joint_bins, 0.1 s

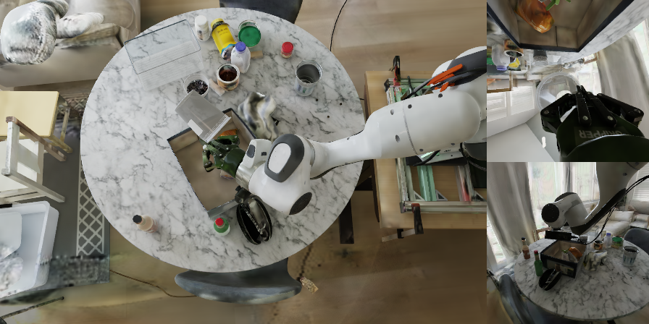R joints 58 31 -44 -106 -71 142 126, 741 109 282, 69 -59 -41, 68 72 11, 6. Camera 633 463 1232, 0 -30 -95, -100 0 0

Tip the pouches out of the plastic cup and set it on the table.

125 116 132 122 143 125 114 0
